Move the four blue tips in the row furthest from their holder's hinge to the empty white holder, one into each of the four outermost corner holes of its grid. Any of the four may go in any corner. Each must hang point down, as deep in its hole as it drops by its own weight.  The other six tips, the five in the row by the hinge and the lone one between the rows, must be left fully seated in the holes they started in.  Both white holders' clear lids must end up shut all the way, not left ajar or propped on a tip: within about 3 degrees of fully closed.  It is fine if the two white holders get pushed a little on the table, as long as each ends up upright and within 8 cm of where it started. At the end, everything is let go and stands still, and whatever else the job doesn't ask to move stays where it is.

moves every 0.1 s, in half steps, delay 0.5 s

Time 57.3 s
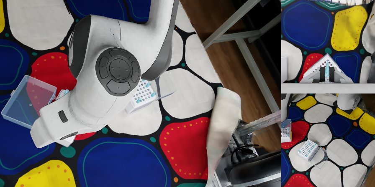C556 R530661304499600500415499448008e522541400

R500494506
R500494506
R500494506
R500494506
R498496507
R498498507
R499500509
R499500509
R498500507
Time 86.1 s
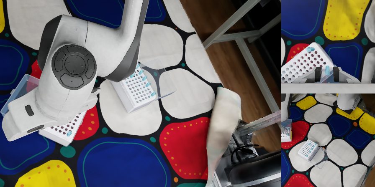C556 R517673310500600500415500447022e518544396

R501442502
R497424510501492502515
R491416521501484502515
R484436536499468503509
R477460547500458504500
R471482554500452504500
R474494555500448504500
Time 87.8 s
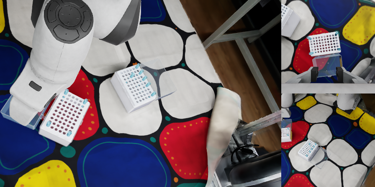C556 R512659323502600502456503410037e511531409

R482508532478500459500
R484510532479500461500
R484514532481500460500
R487518533482500458500
R488522530483500455500
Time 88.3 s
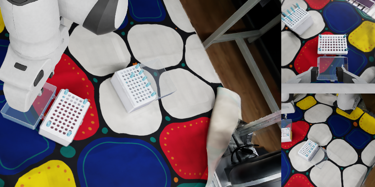C556 R510661329525597493467501406037e504529413

R489528528483500455500
R490536523484500453500
R491540521484500453500
R493560515488502464500
R495574508493502475500
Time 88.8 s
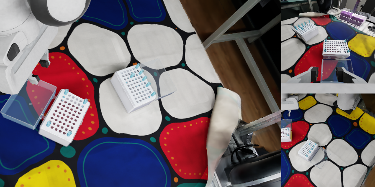C556 R508661336551583479467497406037e493529416

R498578501498502484500
R502568493499502487500
R499560487501502491500
R495554487
R491550488
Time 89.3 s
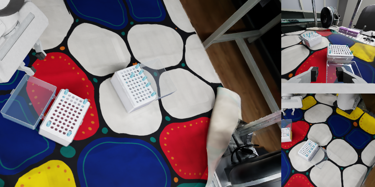C556 R505665342572564472467495406037e482532416

R490548491
R491548493
R491548493
R493548492
R493548492
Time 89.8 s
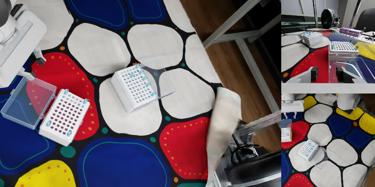C556 R507673343576558471467496406037e475539411

R493542494
R493538494
R492534495
R492530495
R492530495
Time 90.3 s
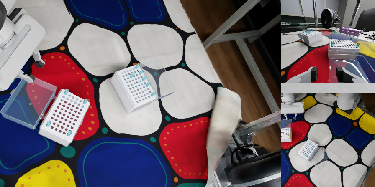C556 R506676342577557471467496406037e473542410

R492530495
R494528496
R499522496
R500512496
R501502497
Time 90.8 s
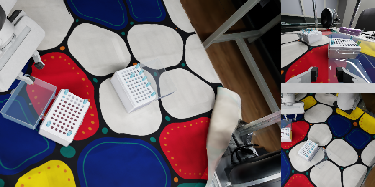C556 R506678342577557470467496406037e472544409

R499496498
R498492501
R499492503
R499494503
R499494503
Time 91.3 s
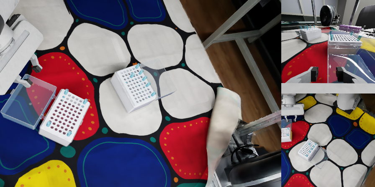C556 R505682342576558471466497406037e471546407

R499494503
R499494503
R499494503
R499494503
R500494504
R501496504
R502496506
R502498506
R503498507
R502498506
R501498504
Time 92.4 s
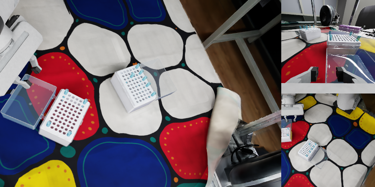C556 R505682341576558470466496406037e471547406

hold
hold
hold
hold
hold
R502500499500500500464
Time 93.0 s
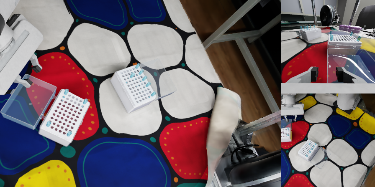C556 R505681342576559471466497406037e471546407

R502500499500500500464
R502500499500500500481
hold
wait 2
R502488499504500511499
R503478501508500521499
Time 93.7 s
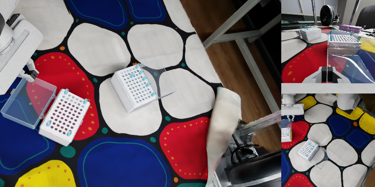C556 R505681342575559471466497406002e472545407

R503470501514500536499
R503464501515500546499
R505460502517500551499
R505460502518498553499
R504462505518498553499
R501466504518496553499
R500470504518498553499
R499472503518498553499
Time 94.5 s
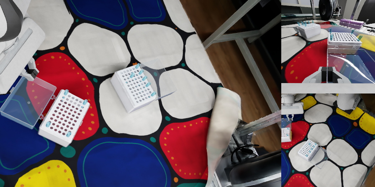C556 R505679341565571473466497406002e479541408

R503472501517498551499
R504472500515498552499
R508472499515498552499
R510474498515498552499
R512476498515498550499
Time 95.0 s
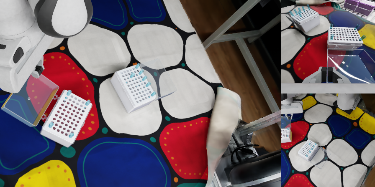C556 R507672341539591484467497406002e495532411

R513478495515498550499
R512480491517498549499
R511480485517498549499
R510482477517498551499
R511484472516496554499
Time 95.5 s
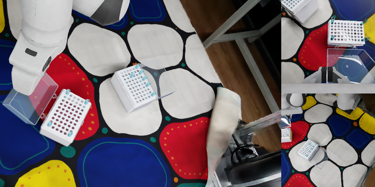C556 R509667341507600496468498405002e511528414

R509490469516496554499
R510498464515496556499
R509506462516496558499
R510512458516496560499
R511514455516494560499
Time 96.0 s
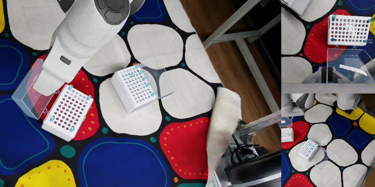C556 R514662343478597508468500405002e522527418

R512516453515494561499
R512518453515494561499
R512518453515492561499
R506518455510492548499
R507520457508492544499
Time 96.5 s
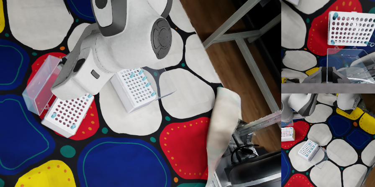C556 R518658342451585519468502405002e531531416

R504518460507494540499
R504516460507494542499
R503514463505494535499
R505516462506492534499
R505518464507492536499
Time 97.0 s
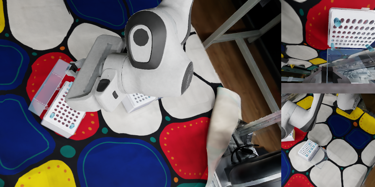C556 R523659341429565527468503405002e543540410

R506516466506492534499
R504518466504492526499
R501518468501492519499
R498514471499494515499
R494510472499494513499
